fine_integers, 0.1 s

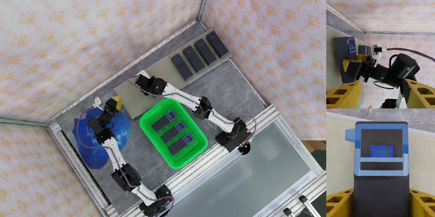R 530 -106 98, 38 -2 -93, 3 -100 3, 55. L 550 76 219, 26 -96 -5, 3 -4 100, 51. Camera 241 35 1424, 10 -9 -99, -66 -75 0
53042,-10619,9762,30551,553,5979,5482,54953,7610,21865,16075,2323,1880,5131

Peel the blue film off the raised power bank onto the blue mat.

54446,-10380,12662,30517,314,7546,1331,54927,7624,21891,16075,2322,1875,5161
